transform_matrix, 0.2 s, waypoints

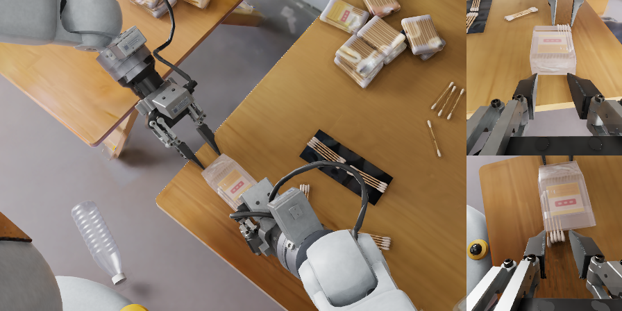R 374 -84 17, 16 59 -79, 96 -26 0, 28. L 407 27 8, -9 -87 -49, -99 10 0, 37. Camera 126 -257 974, 30 24 -92, 63 -77 0
right matrix: 0.207 0.965 0.163 0.374 0.761 -0.263 0.593 -0.084 0.615 0.001 -0.788 0.017; gripper: 0.028
left matrix: -0.052 -0.995 -0.088 0.407 -0.486 0.102 -0.868 0.027 0.873 -0.002 -0.488 0.008; gripper: 0.037

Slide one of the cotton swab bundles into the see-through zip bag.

right matrix: 0.209 0.964 0.162 0.372 0.761 -0.264 0.592 -0.084 0.614 0.000 -0.789 0.016; gripper: 0.034
left matrix: -0.051 -0.995 -0.089 0.407 -0.486 0.103 -0.868 0.027 0.872 -0.001 -0.489 0.008; gripper: 0.036
